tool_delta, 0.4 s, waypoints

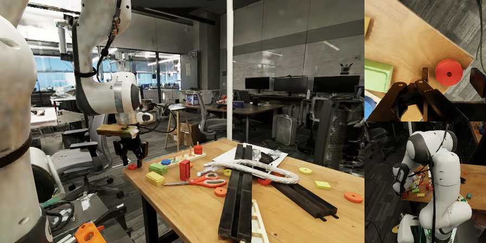R -202 305 652, 0 100 0, -95 0 31, 56. Camera 319, -1 21 98, 100 3 0

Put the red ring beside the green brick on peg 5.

R501500498500500500457
